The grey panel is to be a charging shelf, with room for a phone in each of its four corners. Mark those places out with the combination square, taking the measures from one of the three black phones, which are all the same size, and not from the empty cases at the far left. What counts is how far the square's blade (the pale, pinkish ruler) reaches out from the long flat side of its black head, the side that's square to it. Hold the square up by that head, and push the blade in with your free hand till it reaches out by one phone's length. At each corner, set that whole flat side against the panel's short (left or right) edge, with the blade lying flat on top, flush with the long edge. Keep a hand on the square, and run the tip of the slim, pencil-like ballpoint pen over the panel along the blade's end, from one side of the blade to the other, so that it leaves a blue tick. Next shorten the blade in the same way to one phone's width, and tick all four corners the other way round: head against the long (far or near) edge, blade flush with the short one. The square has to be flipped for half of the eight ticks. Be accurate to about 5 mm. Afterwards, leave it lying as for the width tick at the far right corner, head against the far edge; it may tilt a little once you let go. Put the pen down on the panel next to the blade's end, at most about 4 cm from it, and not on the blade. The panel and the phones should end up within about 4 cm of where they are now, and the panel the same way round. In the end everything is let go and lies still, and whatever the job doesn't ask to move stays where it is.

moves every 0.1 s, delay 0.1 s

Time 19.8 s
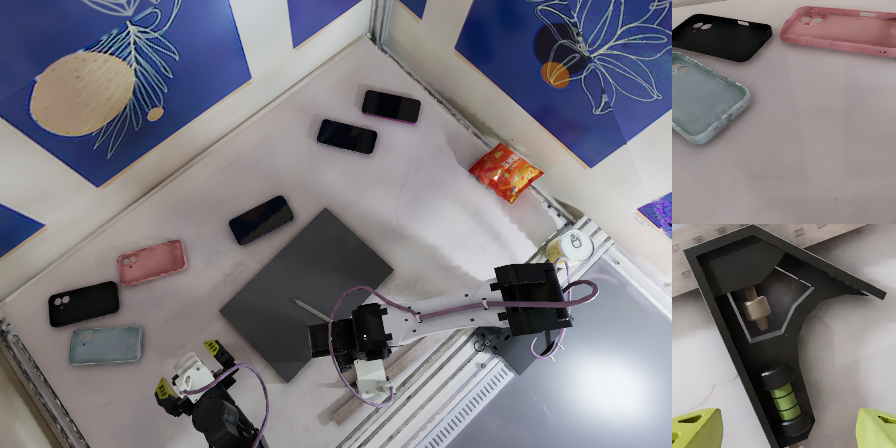C573 R512742251498597477407490466049 L425730251433538564572515567093

R506485500509478497500
R506486500508481497500
R504486501507483498500
R503489501506487499500
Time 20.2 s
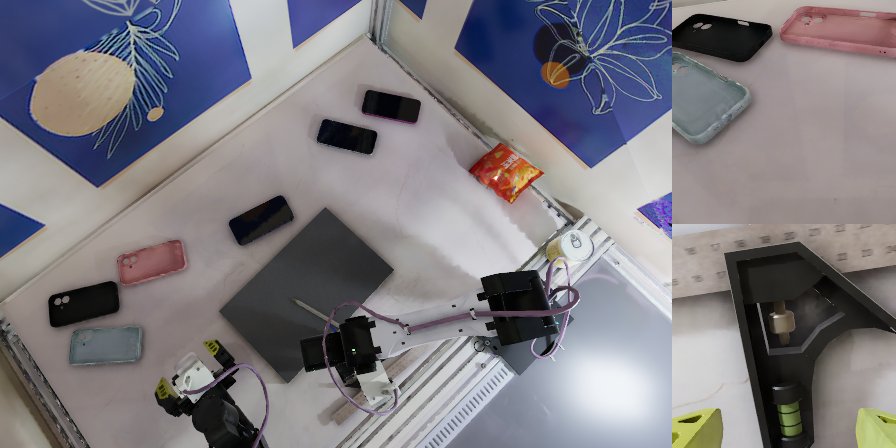C573 R513742250507598484414498449049 L425730251433538564572515567093

R502491502505490500500
R501492502504492500500
R500491502503493501500
R499491502502495501500
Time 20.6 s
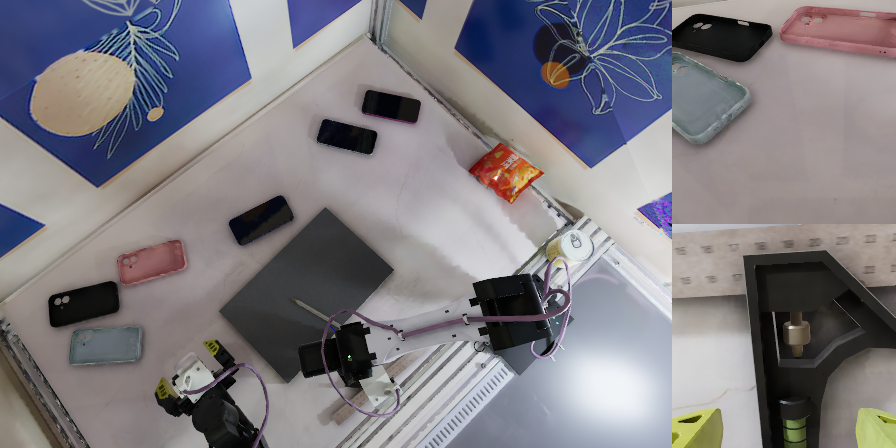C573 R514745250511599487418501442049 L425730251433538564572515567093

R498492501502495502500
R498492501502496502500
R498491501502496502500
R498490501502496503500
